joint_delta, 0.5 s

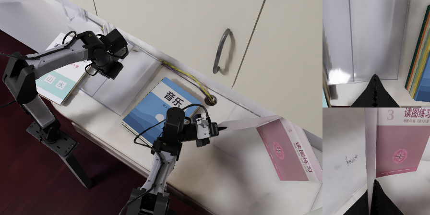R joints 20 63 29 18 63 30, 316 -296 223, 71 -69 -12, -69 -67 -27, 1. L joints -17 88 74 -63 -3 -20, 304 170 137, 21 -1 -98, 5 -100 2, 0. Camera -168 -391 1266, 37 26 -89, 58 -82 0

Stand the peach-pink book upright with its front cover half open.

R499499500502493500499
